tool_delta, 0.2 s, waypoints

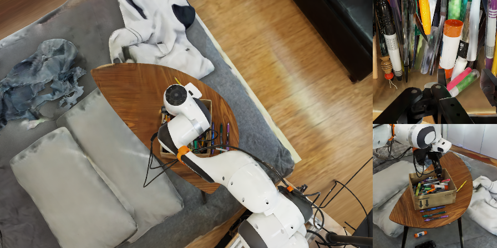R -18 1369 409, 3 99 12, -100 2 3, 37. Camera 1503, 0 97 26, 100 0 0

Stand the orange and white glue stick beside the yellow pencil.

R535495539499498508501
